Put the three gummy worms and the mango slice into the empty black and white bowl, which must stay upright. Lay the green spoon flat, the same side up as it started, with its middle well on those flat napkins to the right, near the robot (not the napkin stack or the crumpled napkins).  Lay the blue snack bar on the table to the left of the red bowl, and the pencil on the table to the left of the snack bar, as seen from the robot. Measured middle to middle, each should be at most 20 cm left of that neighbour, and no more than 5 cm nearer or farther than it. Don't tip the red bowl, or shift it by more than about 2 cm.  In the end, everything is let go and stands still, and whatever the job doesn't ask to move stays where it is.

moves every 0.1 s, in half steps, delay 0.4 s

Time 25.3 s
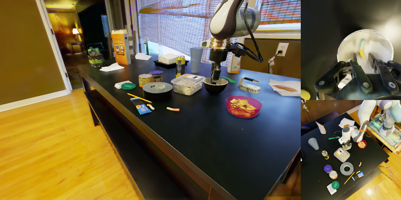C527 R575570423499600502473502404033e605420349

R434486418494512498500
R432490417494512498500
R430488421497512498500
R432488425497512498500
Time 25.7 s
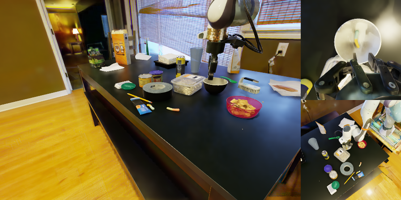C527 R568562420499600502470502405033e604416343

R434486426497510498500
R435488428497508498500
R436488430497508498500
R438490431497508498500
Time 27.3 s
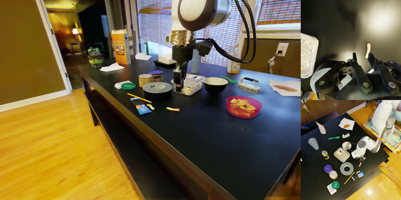C527 R526561387498600501459500409033e589415332

R489512488498508496500
R485512486498508496500
R485512486498506496500
R485512486498506496500
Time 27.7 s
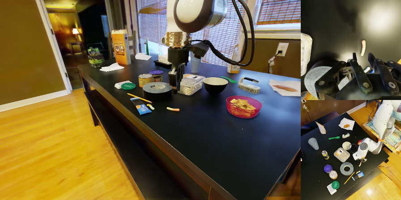C527 R522562385498600501457500410033e587416331

R490510489498506496500
R494508491498506496500
R497504493
R499502494
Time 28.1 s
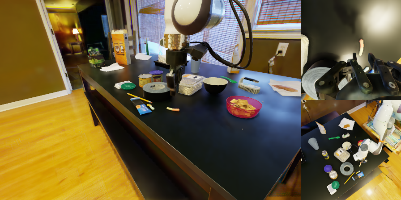C527 R520564383498600501455500411033e585417331

R501502496
R501502496
R501502496
R501500496
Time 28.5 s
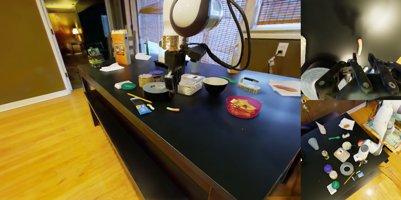C527 R519565383499600500454500411033e585417332

hold
hold
hold
hold
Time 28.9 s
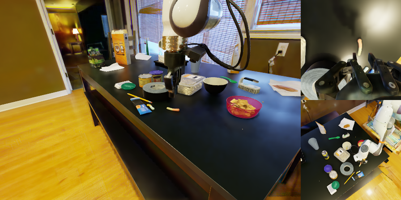C527 R519565383499600500453500412032e584418332

hold
R501528498
R499554494
R499580494
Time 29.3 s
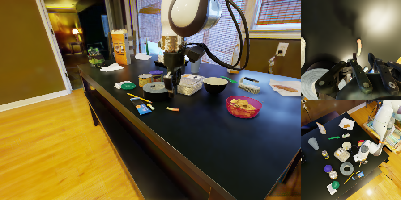C527 R519565382500600500453500412032e584418332

R492594497
R489578502
R487558506504498505500
R486536510507498504500
R488520511507500504500
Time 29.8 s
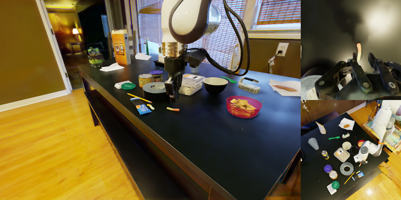C527 R520571381502600498453499412032e582421334

R489512510507500504500
R492508512505500503500
R495506511505500503500
R495504511505500503500
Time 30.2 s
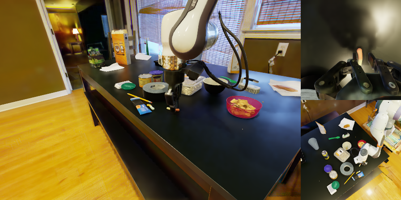C527 R520580380502600498453499412032e578427337

R498504511505500503500
R498502511505500503500
R498502511505500503500
R497502508
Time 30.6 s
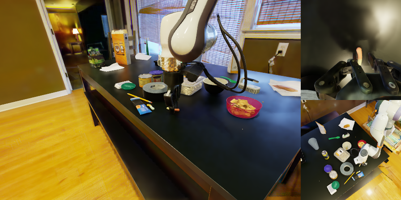C527 R519581380502600498453499412032e577427337

R499504504503500502467
R500502500502500501467
R501502498502500501470
R503500499500500500481
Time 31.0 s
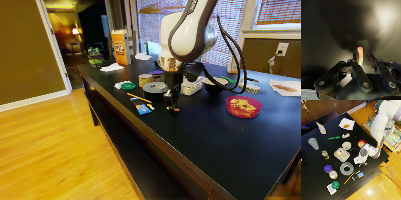C527 R519581381501600499453500412032e577428337

R506476499500500500488
R506450499500500500488
R506416499500500500488
R506386494
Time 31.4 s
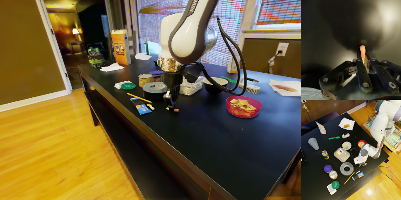C527 R518582381501600500453501412012e577428337

R512402489
R518428483
R519460479495500497490
R520482477493500496490
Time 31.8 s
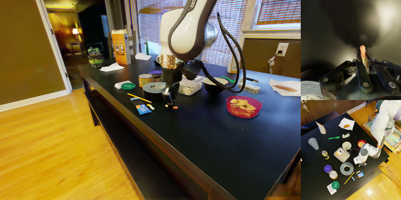C527 R517577383499600502453501412012e578426336

R516490479493500496490
R514488483493500496490
R509486487
R505486489
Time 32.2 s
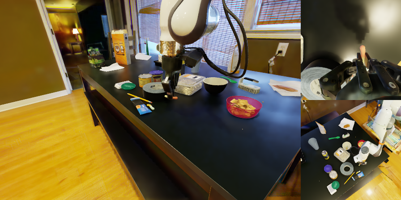C527 R517568384499600503453502412012e582420333

R500490493
R501494496
hold
hold
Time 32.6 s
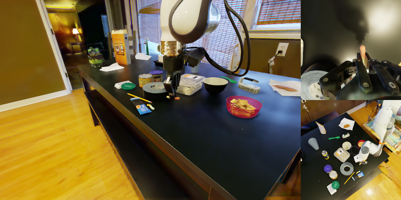C527 R518568382501600501453501412012e582419332

R501504503
R499504502
R499504502
R497504501
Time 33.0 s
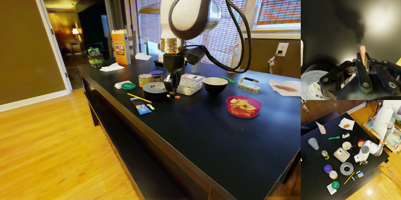C527 R519566381501600500453500412012e583418332

R497504501
R497504501
R498504503
R504490508502504501490
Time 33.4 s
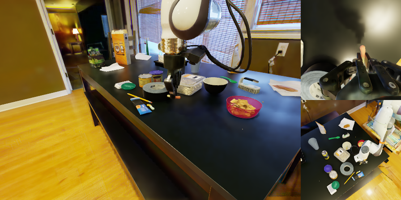C527 R519566381501600500453500412012e583418332

R513478513502506501490
R535470527502510501490
R556462539502512501490
R574464548500510500490
R582468549500510500490
R585474549501508498490
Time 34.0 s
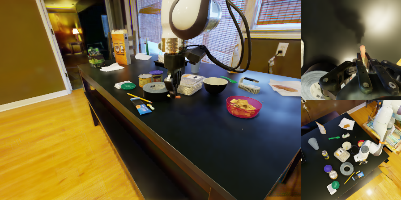C527 R519566382500600500452500412012e584418332

R585480546501506498490
R581482544501506498490
R579484544
R579486547501506498490
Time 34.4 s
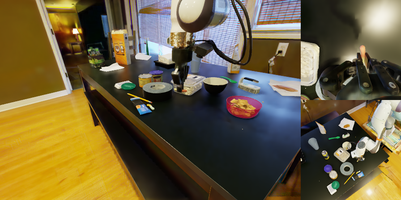C527 R528562390499600500447499415012e589415333

R579488547
R579490547500506500490
R579490547500506500490
R578490549500506500490
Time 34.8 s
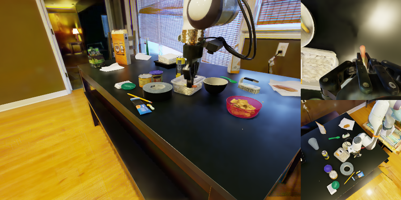C527 R540561397500600500445500417012e594414335

R576490548503506499490
R576490548503506499490
R574492548503506499490
R573498550502508501490
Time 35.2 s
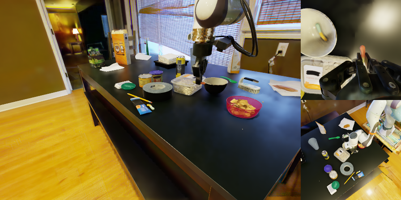C527 R552561405500600499442499418012e598414337

R573504553502508501490
R566518553503508499490
R554530549503506499490
R533532541
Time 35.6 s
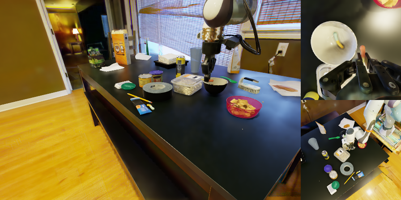C527 R564561412500600499439499420012e601414339

R516540537
R507542533
R504540531
R502538530
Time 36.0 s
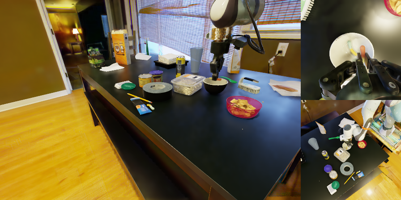C527 R574563417500600498436499423012e604414342

R502528530
R500524529
R497522527
R496522524
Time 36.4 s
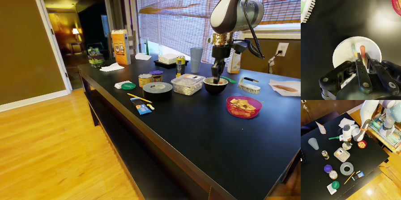C527 R577568418500600498436498423012e604417345

R496524524
R496522524
R496518524
R496512524
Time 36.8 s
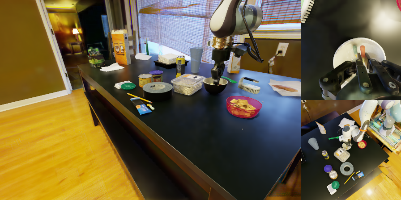C527 R577571418500600498436498423012e604419347

R496508524
R496506524
R495506523
R497506519
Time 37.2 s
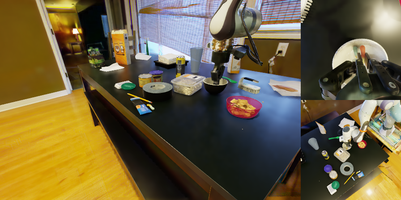C527 R577573418500600498436499423012e603421348

R500506512503502499516
R500506507501502498516
R501502503500502500516
R502500501500500500508
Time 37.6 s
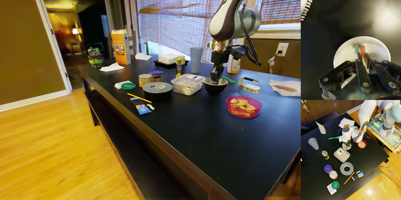C527 R577573420500600499436499423012e603421349

hold
hold
hold
hold
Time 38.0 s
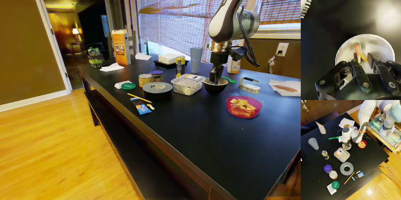C527 R577574422500600500436500423029e602422350

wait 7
R499470497
R499442497500502500500
R492428495498504499500
R487424484497506498500
R464434471497510498500
R444448461495512497500
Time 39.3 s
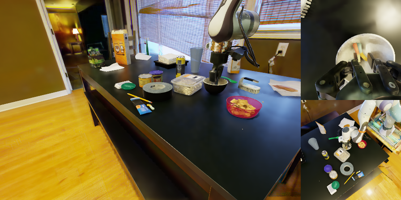C527 R576573422499600501436500423029e603422349

R425464453495512497506
R418476451495512497506
R415486454496512495508
R418492458496514495500
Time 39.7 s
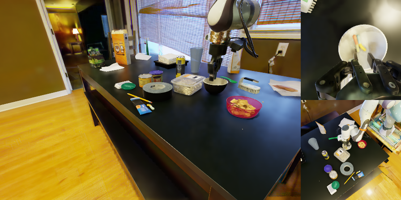C527 R573564424498600502435501424029e603418345

R416494464496514495505
R417494470496514495500
R417498474496512495506
R413502476496512495500
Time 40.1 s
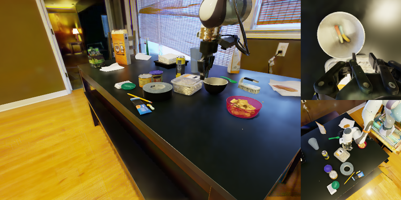C527 R559561418498600502433500426036e599416341

R412506478496512495506
R410508477497512493500
R408508476496514492505
R407508477496514492500
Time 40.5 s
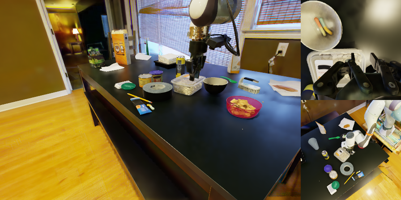C527 R546559413497600502430499429042e595416339

R407508477497512493506
R408510480497512493500
R409510479497512493505
R409510479497510493500
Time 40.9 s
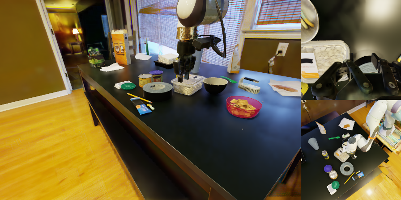C527 R532559409497600501427499432048e589418337

R409512479497510493500
R409512479498510492500
R408514480498510492500
R406514479498510492500
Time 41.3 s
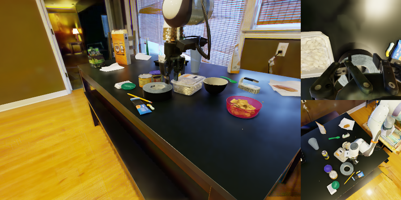C527 R518559405497600501424498435054e584421336

R408516480500510493507
R411518482500512493507
R436516489500510493506
R443518492498510492509
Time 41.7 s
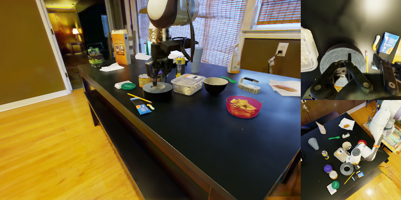C527 R504559401497600500423498437054e578426335

R453518495498510492510
R456516495500510493510
R458516494500510493500
R471514493500508493500
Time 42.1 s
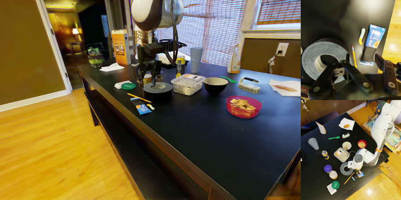C527 R492560397497600500421497439061e572431335

R477516495500508493500
R483518496498510492500
R483518496498510492500
R483518496500510493500
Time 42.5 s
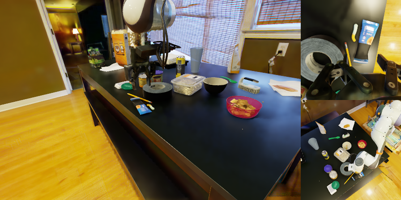C527 R486561396497600500420497441071e569434335

R483518493500510493500
R483520493500510493500
R487516494500508493500
R492512497500508493500
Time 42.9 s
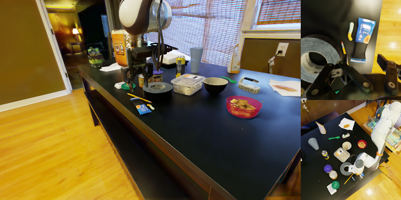C527 R483563396497600500418497442071e567437335

R498510499500506493500
R501508498500506493500
R503506499498506492500
R503506499498506492500
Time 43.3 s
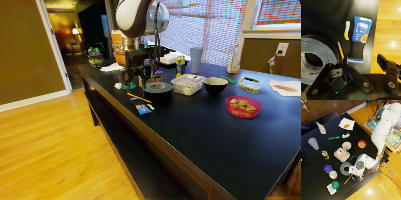C527 R480564395497600500417497444071e566439335

R500506500500504493500
R500506500
R498504499
hold
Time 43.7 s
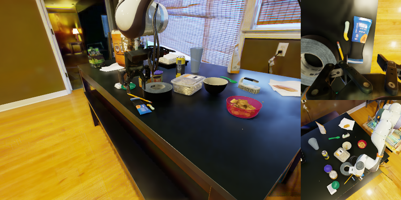C527 R480565395498600500417498445071e566440335

hold
hold
hold
hold
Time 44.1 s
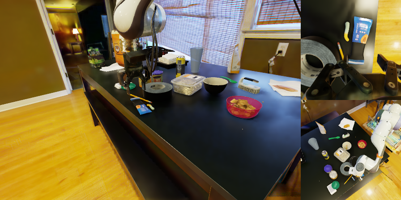C527 R480566395500600500416500446071e565441335

hold
R503520499500512500493
R504540501500524500493
R503550502500524500494
R501552506501516503500
R495546508502510504500
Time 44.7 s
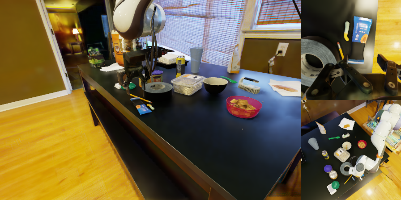C527 R480566395501600500416500446070e565442335

R491542511504506505500
R488538511503504507500
R488538511503502507500
R488536511503502507500
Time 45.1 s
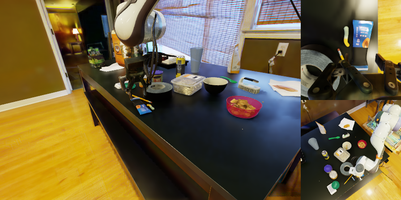C527 R482572394503600499411502454064e564444336

R488534511503502507500
R488528511503502507500
R488524511503502507500
R488518511503502507500
